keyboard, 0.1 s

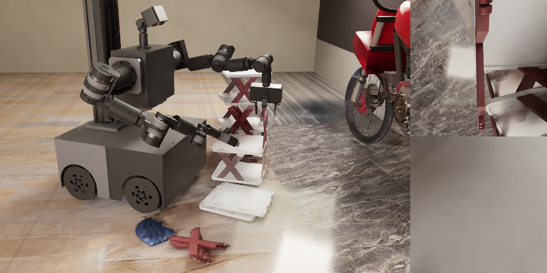R 135 752 1993, 48 50 72, 77 16 -62, 86. L 312 592 1988, 7 96 28, -96 -1 28, 86. Camera 973, 0 34 94, 100 0 0

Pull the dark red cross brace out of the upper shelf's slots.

-
